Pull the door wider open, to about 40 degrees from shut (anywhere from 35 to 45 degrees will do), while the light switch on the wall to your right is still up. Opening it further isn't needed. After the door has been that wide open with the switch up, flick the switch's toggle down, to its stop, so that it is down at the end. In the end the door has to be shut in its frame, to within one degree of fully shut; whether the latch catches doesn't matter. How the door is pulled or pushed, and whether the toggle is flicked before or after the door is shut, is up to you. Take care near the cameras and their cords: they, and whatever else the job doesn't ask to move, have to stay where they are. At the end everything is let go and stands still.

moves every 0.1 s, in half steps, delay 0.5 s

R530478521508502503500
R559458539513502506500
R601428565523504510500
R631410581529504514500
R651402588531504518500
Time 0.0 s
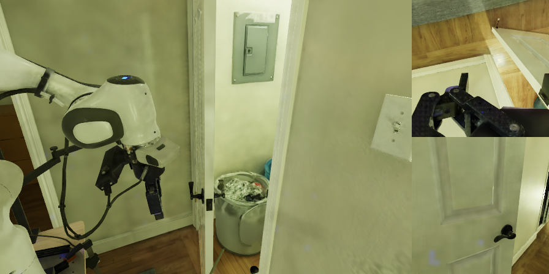C522 R470602378510599512480491597089e353501343

R661402591532502520500
R666404593530502521500
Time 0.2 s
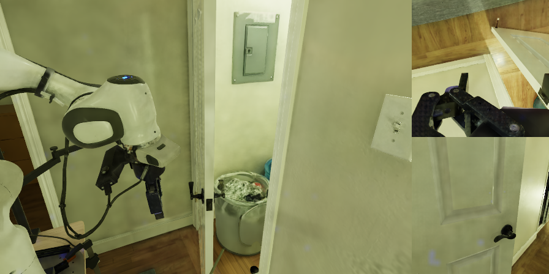C522 R472601380511598514481488597089e355501343

R667406595530500521500
R665404596531500518500
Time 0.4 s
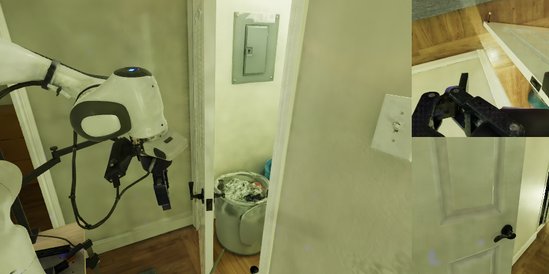C522 R479594386510597522483480597089e361499343

R665402596531500518500
R635412601525498514500
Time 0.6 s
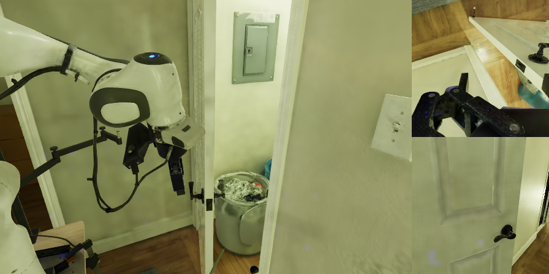C522 R489586392508595530486471595089e370497346

R605422607517496510500
R562436613509496507500
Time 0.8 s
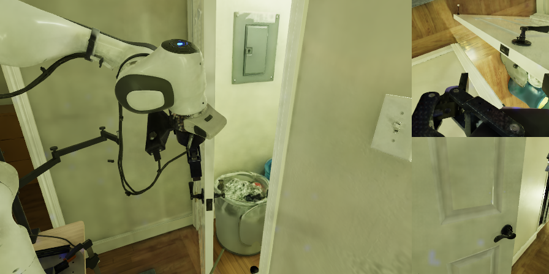C522 R500579399504592538490462592089e381496350

R530442619504498505500
R495452601
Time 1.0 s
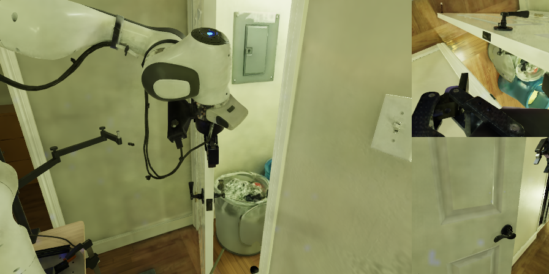C522 R510571406501589546493454588089e392497355

R469458579
R452470541
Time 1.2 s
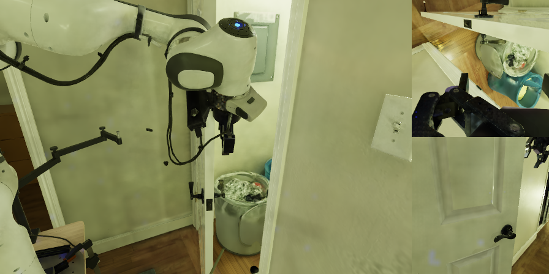C522 R520565415499585552494448585089e402500361

R442478510
R430482491499506503500
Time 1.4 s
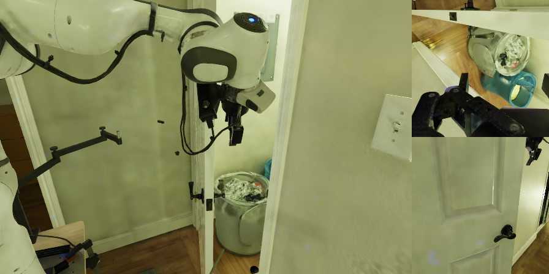C522 R522562422498585553493447585089e405501363

R421484484498508501500
R412484483500512500500
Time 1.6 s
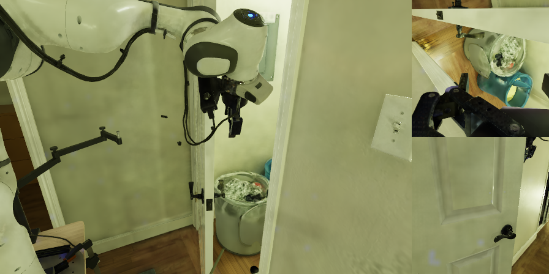C522 R520560430497585553493447584089e405501365

R402484487500512500500
R394484488499512498500
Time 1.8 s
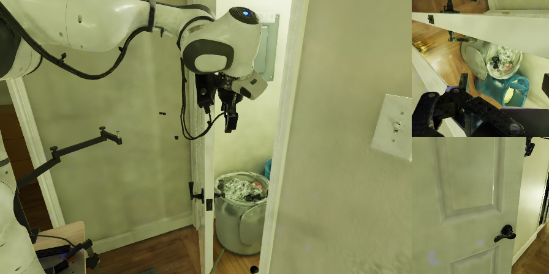C522 R517558433496584553493446584089e404500364

R394484488499512498500
R395484490499514498500
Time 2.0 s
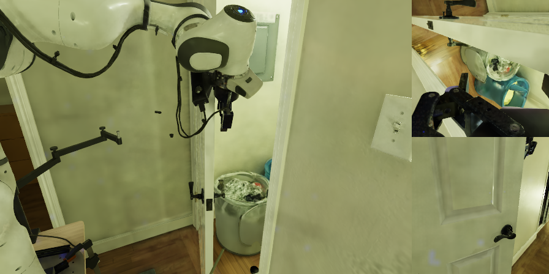C522 R514558432496585553495447584089e400499363

R399486489499514498500
R401488490499516498500
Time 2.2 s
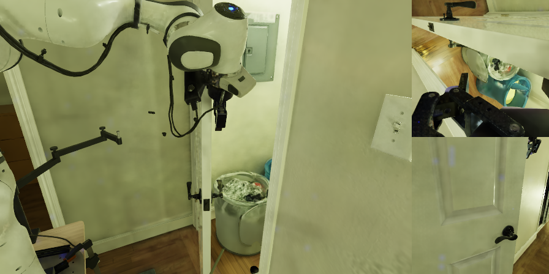C522 R509557431497585553497447584088e395498360

R406490490499516498500
R406490490499516496500
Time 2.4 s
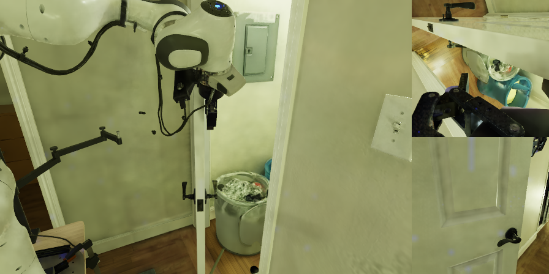C522 R500555431499585553500447585088e388496355

R406490492499514496500
R408490491499514496500
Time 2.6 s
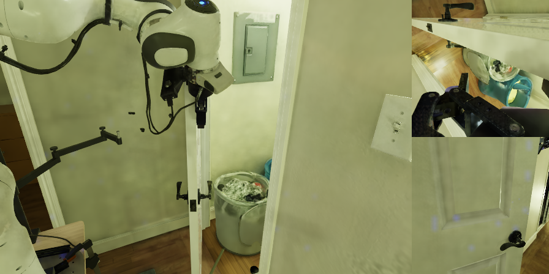C522 R495554431500585553501447585088e383496353

R409490493499516496500
R411492492499516496500
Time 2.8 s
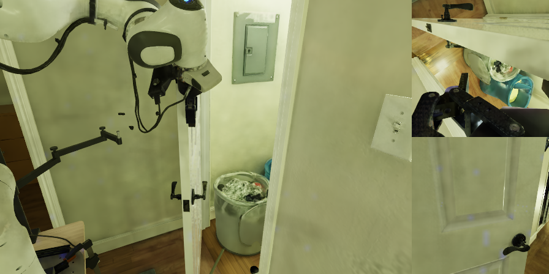C522 R489553430501585553504447584088e377496350

R413492492499516496500
R417492492499516496500
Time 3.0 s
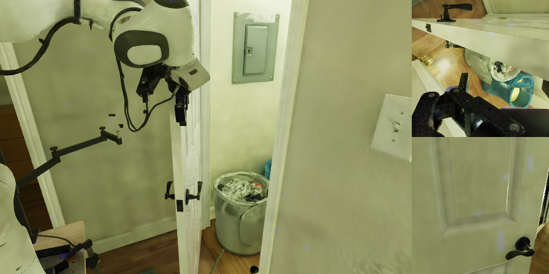C522 R482552431503585553507447584088e371497346

R422492492499516496500
R428494492499516496500
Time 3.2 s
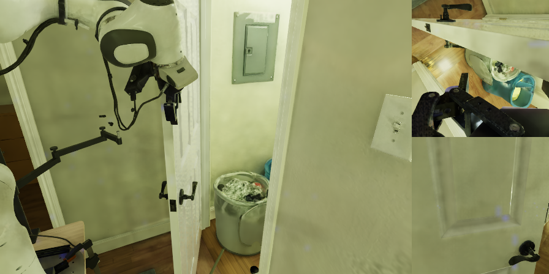C522 R476551431504585553509447584088e365498344

R432494492499516496500
R439496494499516496500
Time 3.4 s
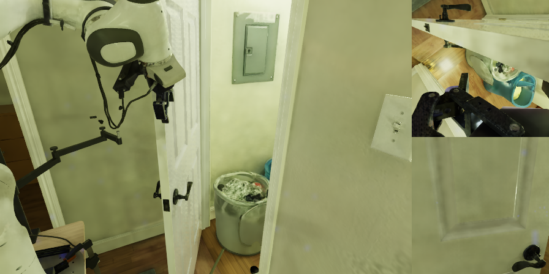C522 R469550432505585553511447584088e360500341

R444496494499514496500
R451496496499514496500
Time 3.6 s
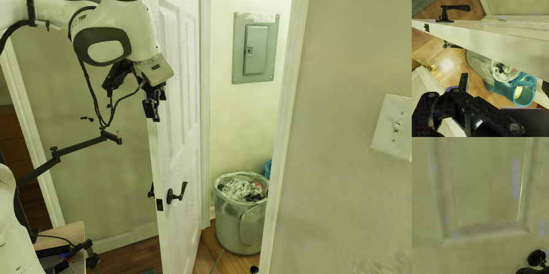C522 R463549432506585553513447583088e354502338

R457496495499514496500
R462496496499512496500
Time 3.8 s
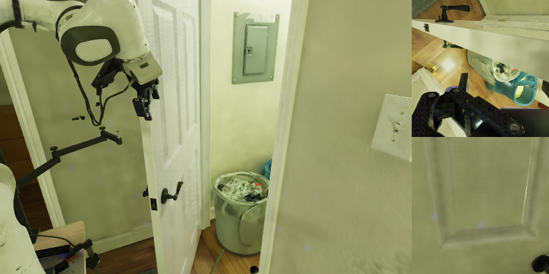C522 R458549433508585553515447583088e350504336

R465498494499512498500
R472498494499510498500
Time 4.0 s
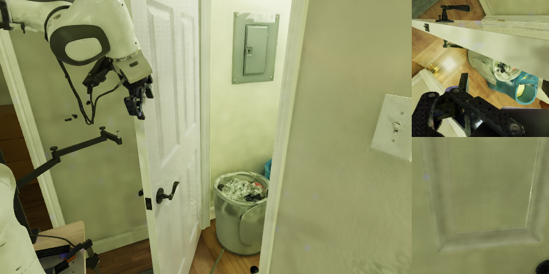C522 R453548433509585553517447583088e346506335

R476500494499508498500
R481500495499508498500
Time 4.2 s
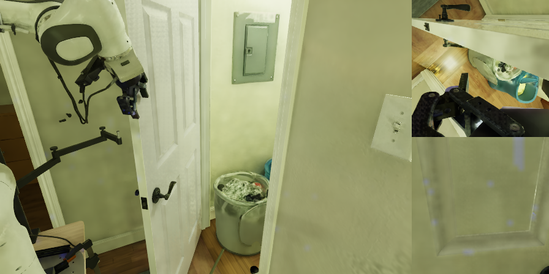C522 R449548434511585552519447583088e343508334

R481498497500508500500
R488500496500506500500
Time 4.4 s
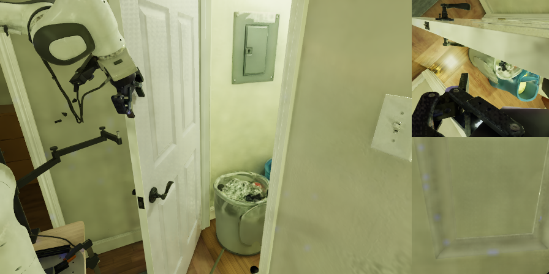C522 R446547434512585552520447582088e340510333

R494500496
R498500494
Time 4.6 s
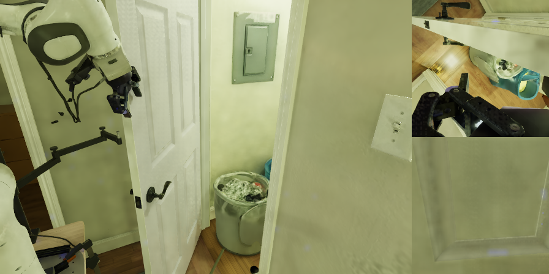C522 R444547434513585552521447582088e338511332

R499500496
hold
